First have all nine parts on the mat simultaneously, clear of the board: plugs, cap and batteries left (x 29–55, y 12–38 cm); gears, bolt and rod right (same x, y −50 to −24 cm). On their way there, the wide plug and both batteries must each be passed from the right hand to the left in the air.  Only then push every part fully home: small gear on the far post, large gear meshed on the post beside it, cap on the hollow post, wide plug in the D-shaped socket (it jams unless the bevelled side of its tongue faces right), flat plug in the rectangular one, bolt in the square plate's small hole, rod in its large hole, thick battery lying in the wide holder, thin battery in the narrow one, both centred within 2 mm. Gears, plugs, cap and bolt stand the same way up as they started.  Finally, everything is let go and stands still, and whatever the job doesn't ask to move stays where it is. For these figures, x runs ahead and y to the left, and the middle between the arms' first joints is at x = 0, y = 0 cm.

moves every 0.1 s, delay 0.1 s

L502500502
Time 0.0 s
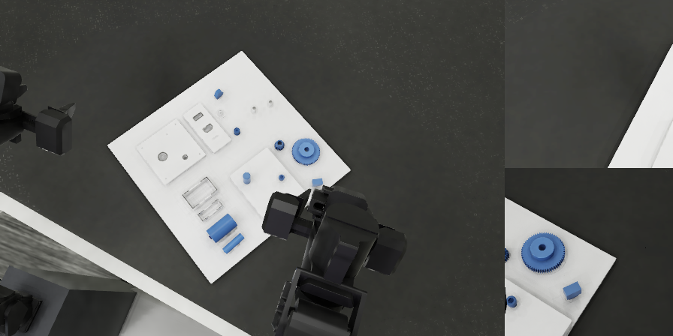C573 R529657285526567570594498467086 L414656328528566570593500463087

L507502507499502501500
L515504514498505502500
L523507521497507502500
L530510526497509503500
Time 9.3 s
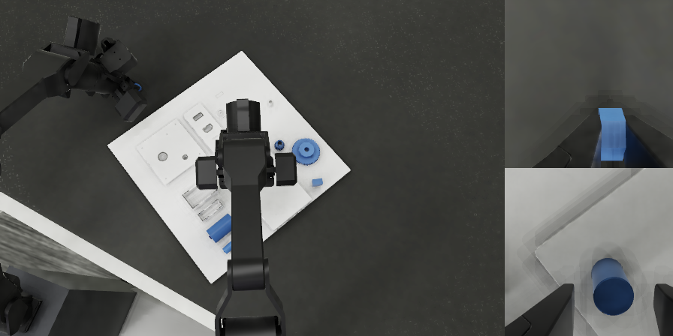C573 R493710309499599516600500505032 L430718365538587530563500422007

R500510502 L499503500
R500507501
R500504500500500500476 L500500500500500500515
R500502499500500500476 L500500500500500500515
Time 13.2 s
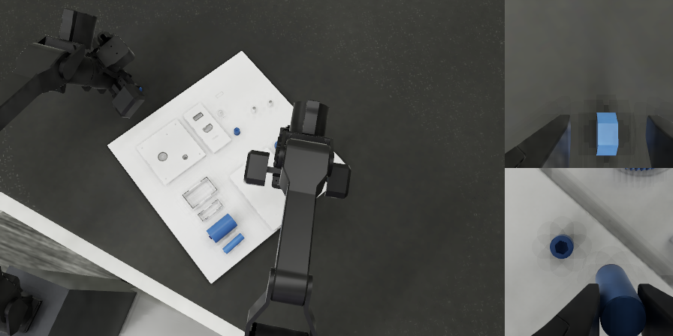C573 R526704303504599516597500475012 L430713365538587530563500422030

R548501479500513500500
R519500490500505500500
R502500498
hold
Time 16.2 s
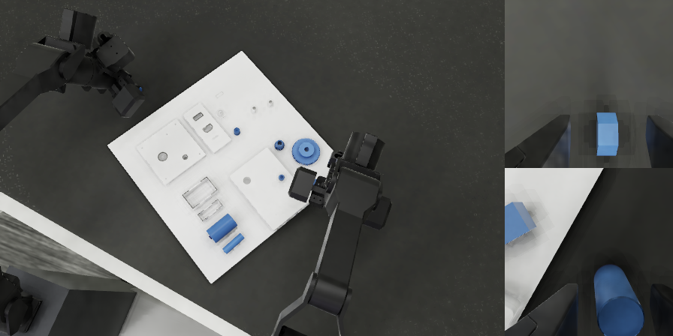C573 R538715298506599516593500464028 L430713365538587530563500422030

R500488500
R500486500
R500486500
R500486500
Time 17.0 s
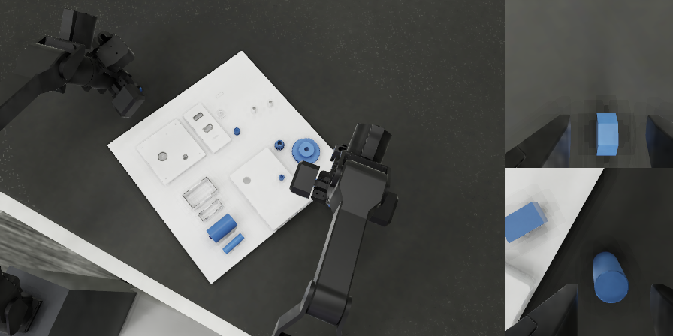C573 R538706298506599516593500464028 L430713365538587530563500422030

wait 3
R484501509500495500500
R448502526499486500500
R417503536499478500500
R426503527500481501500
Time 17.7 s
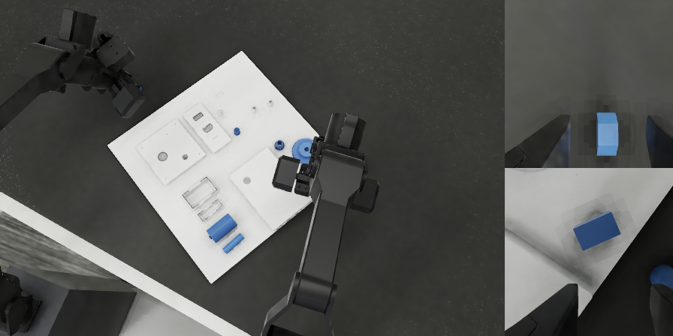C573 R520707306503599516598500481028 L430713365538587530563500422030

R465502511500491500500
R494500502
hold
hold
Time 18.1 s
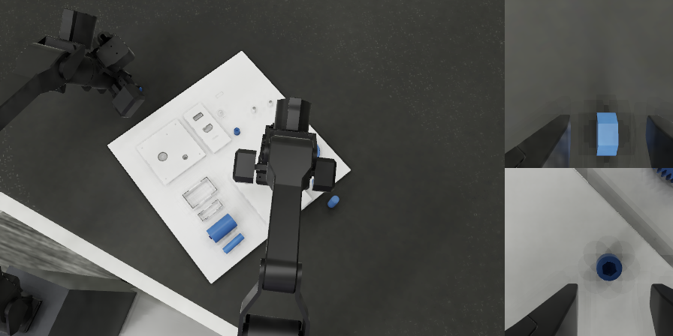C573 R511708309502599516599500489028 L430713365538587530563500422030

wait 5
R500506501
R500511502
R500514502
R500513502
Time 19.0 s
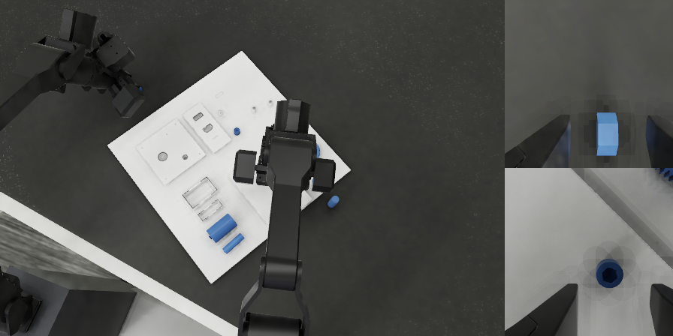C573 R511711309502599516599500489028 L430713365538587530563500422030

R500513503
R500513503
R500508501
R500505500
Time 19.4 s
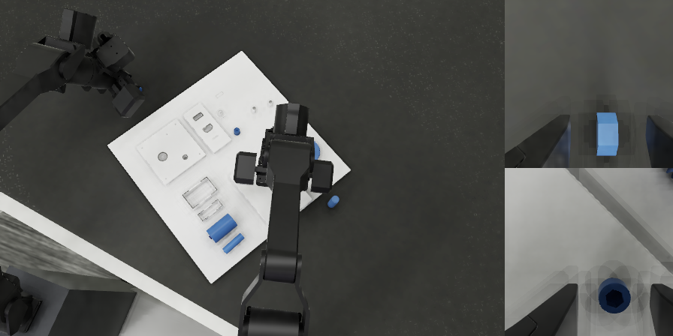C573 R511715310502599516599500489028 L430713365538587530563500422030

R500504501
R500503501500500501478
R500502500500500501478
R500501500500500500492
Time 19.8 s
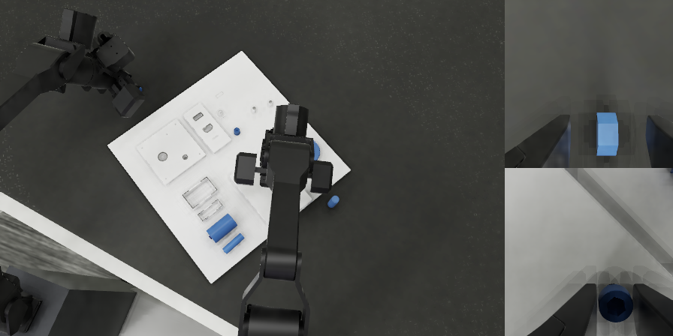C573 R511717310501599516599501489009 L430713365538587530563500422030

hold
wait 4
R500494500
R500490500
R500487500
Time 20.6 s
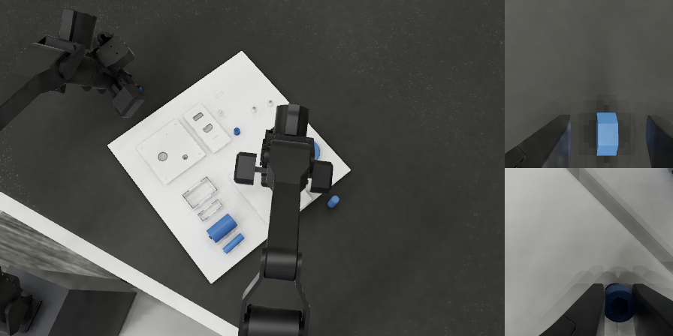C573 R511715310501599516599501489009 L430713365538587530563500422030

R500486500
R500487500
R500487499
R500487499
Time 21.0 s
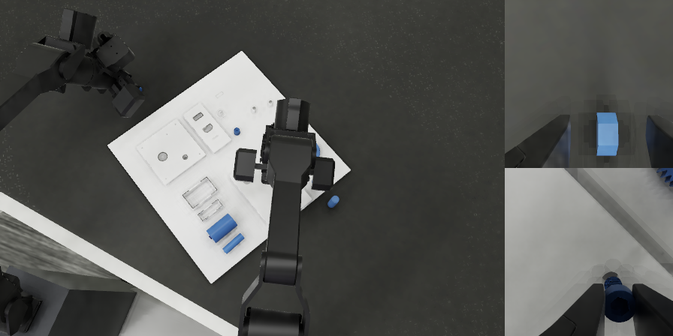C573 R511710310501599516599501489009 L430713365538587530563500422030

R500486500
R500491500
R500497500
hold
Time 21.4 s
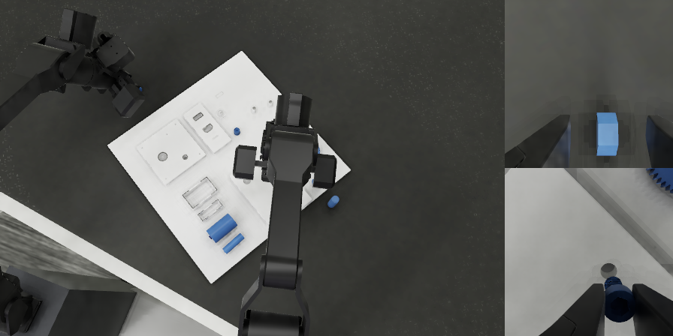C573 R511707310501599516599501489009 L430713365538587530563500422030

hold
R511500500500503500500
R537499498501510500500
R567499493501517500500
R582499487501521500500
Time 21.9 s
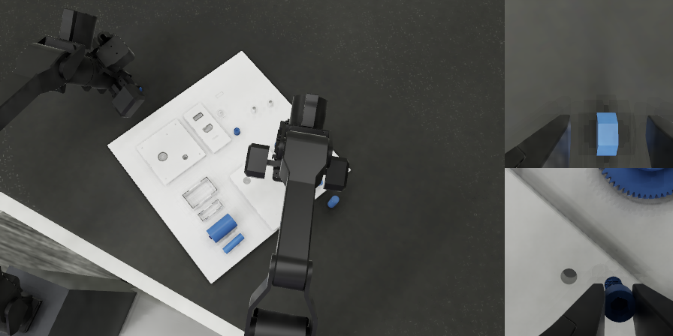C573 R525707309503599517597501477009 L430713365538587530563500422030

R577499483501519500500
R552500486500513500500
R521500493500505500500
R503500499
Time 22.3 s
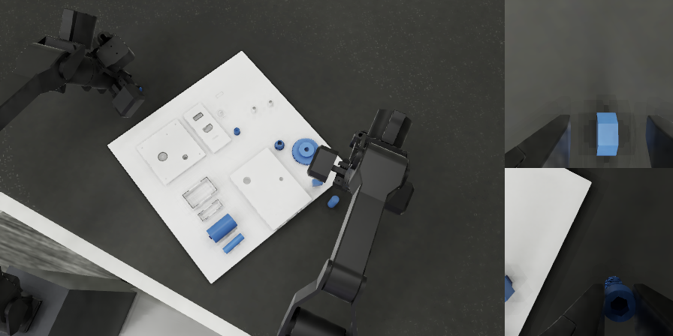C573 R547707304507598516591500458009 L430713365538587530563500422030

hold
hold
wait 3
L508500499
L530499493498500501500
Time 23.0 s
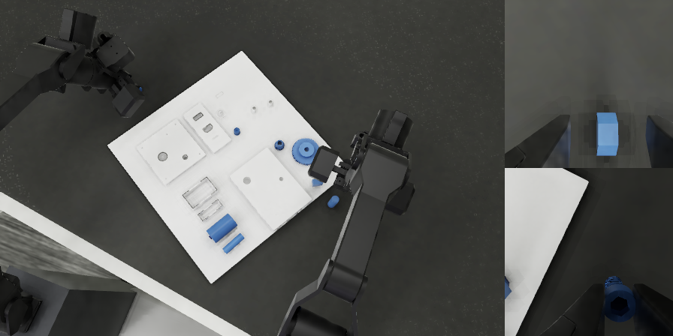C573 R547707304507598516591501458009 L430713365538587530563500422030

L558498484495499502500
L580497472494498504500
L589497460495498505500
L589496451496498505500
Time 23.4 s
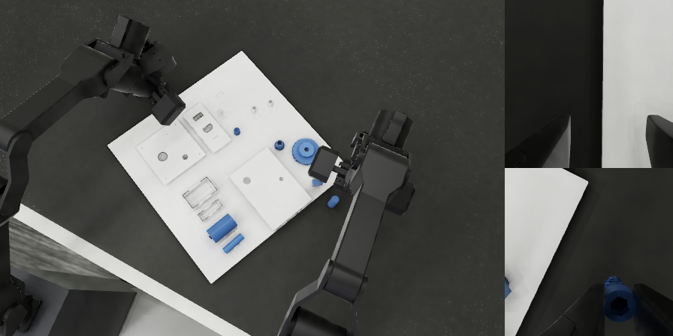C573 R547707304507598516591501458009 L454712357534590525564498423030

L579496448498497504500
L561497453499497503500
L536498470
L513499489
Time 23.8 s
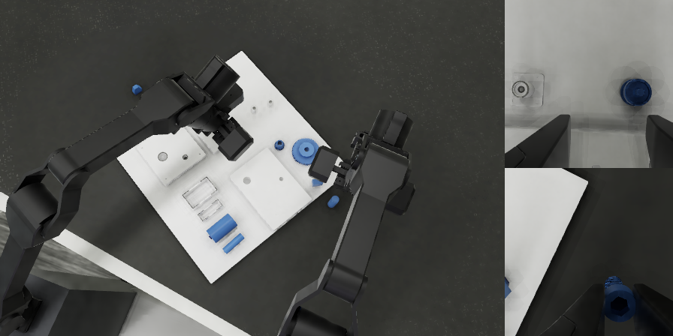C573 R547707304507598516591501458009 L485711336528593524566499425030

hold
hold
hold
hold
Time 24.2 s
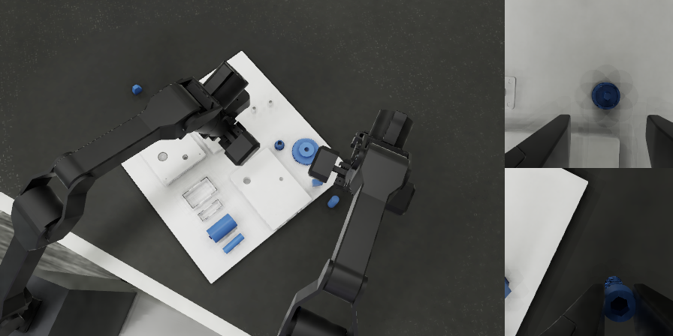C573 R547707304507598516591501458009 L485711336528593524566500425030

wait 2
R500505501 L502505501
R500511500 L503510502
R500513500 L504513503
R500514500 L504513503
R500513501 L505512503
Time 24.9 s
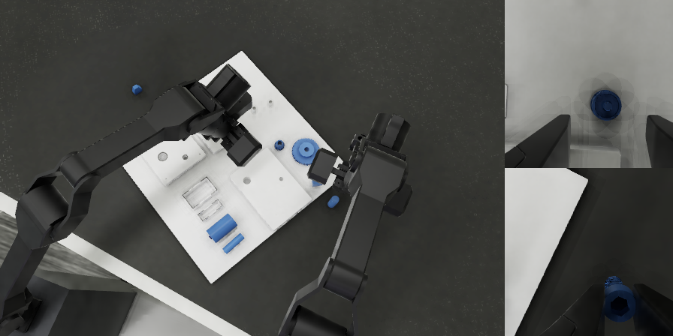C573 R547711304507598516591501458009 L486716337528593524566500425030

R500514500 L505511503
R499513500 L503509503
R500513500 L502506502
R500510501 L501502501500500500478
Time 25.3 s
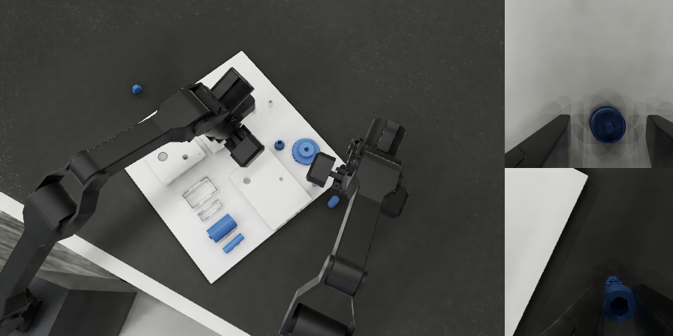C573 R547716304507598516591501458009 L487719338528593524566500425030

R499507500 L501500500500500500478
R499503500 L500500500500500500492
R499501500
R500500500500500500516 L500495500
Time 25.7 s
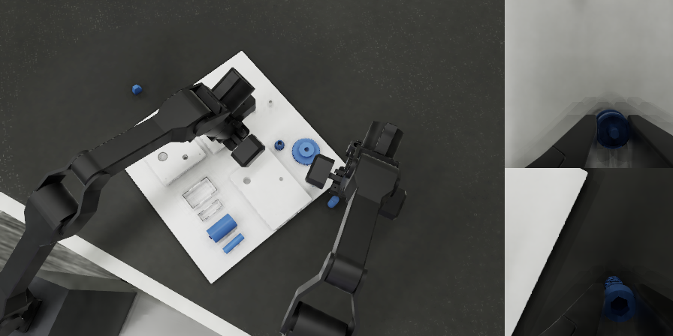C573 R547718304507598516591501458009 L488720338528593524566500425010

R500500500500500500516 L500491500
R500499500500500500509 L500488500
R500497500 L500489500
R500492500 L500488500
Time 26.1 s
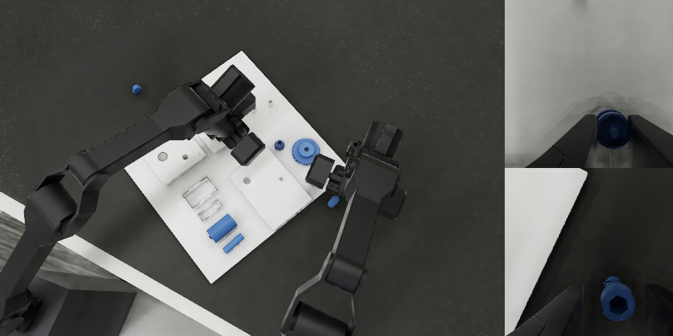C573 R547718304507598516591501458023 L488716338528593524566500425010

R500487500 L500488500
R500487501 L500493500
R500491500 L500497500
R499492500
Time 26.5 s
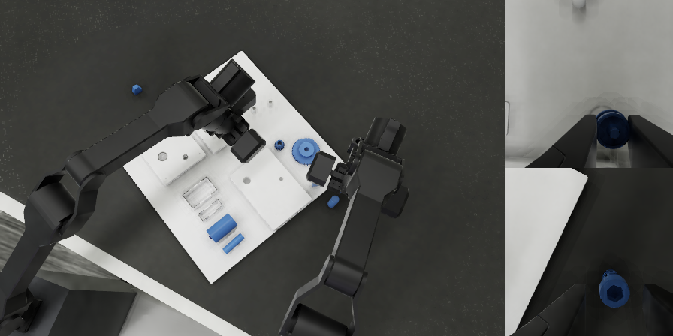C573 R547714304507598516591501458023 L488713338528593524566500425010

R499493500
R500493500
R500494500
R500495500
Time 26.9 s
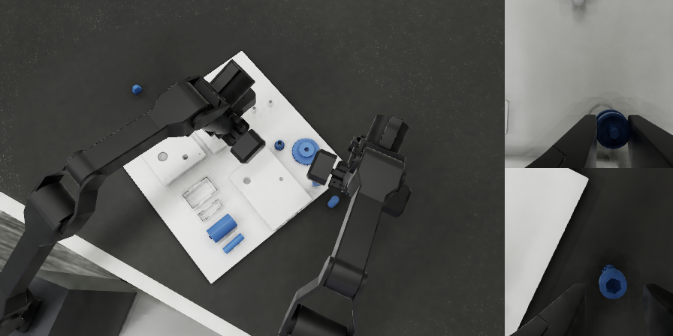C573 R547711304507598516591501458023 L488713338527593524566500425010

R500496500
R500495500
R500494500
R500495500500500499505
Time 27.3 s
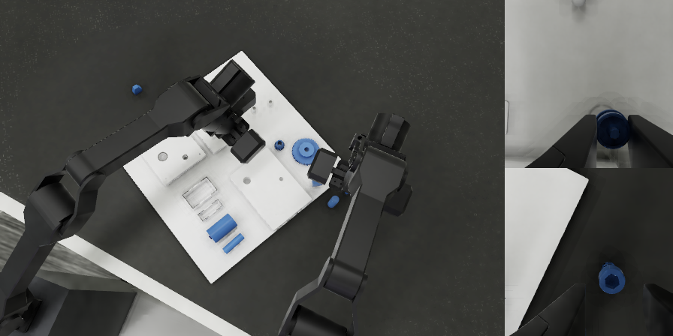C573 R547710304507598516591501458023 L488713338528593524566500425010

R500495500500500499505
R500495500
R500494500
R500495500
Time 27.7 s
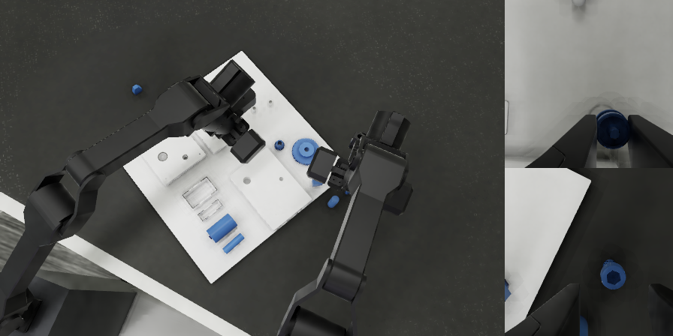C573 R546708304507598516591500459027 L488713338528593524566500425010

R500495500
R500496500
hold
hold
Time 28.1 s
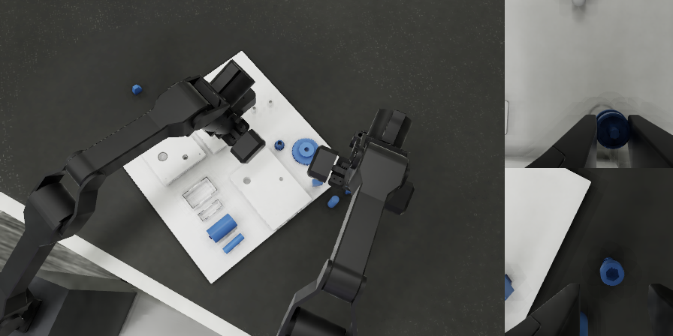C573 R546706304507598516591500459027 L488713338528593524566500425010

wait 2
L492500507500498500500
L472499525500493500500
L442498547500486500500
L415498561501480501500
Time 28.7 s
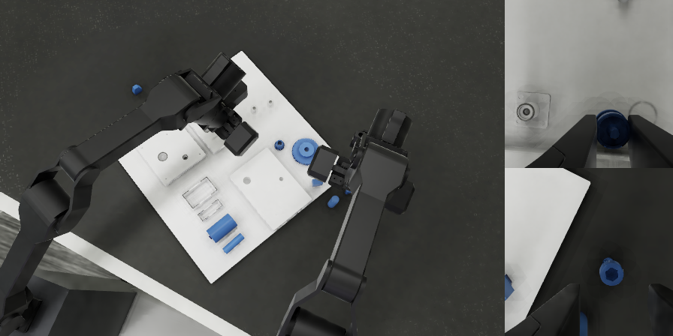C573 R546706304507598516591500459027 L480713344526593526571500430010

L395499562500476501500
L385499554500475501500
L383499543500475500500
L394500529500478500500
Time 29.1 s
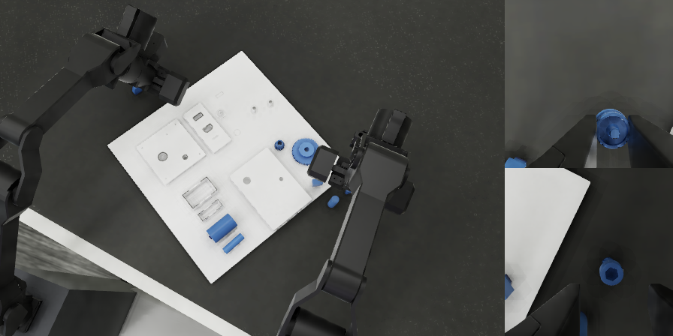C573 R546706304507598516591500459027 L438712367515593533590501457010

L416500516500483500500
L449500507500490500500
L480500502500496500500
L497500500
